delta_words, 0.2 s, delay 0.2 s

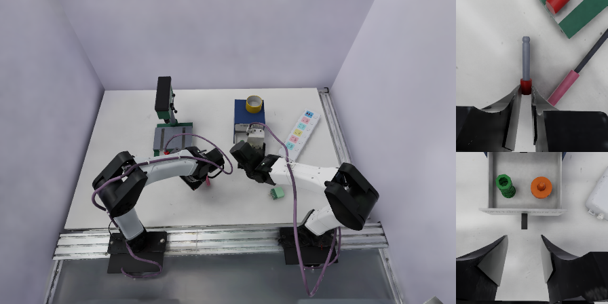R 92 851 474, 1 62 79, 100 0 -1, 46. L -129 908 394, -35 88 32, 64 -2 77, 15. Camera 954, 1 86 51, 100 -1 0

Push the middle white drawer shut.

R open 1 L left 9 down 17 away 1 ccw 1 tipleft 2 close 15
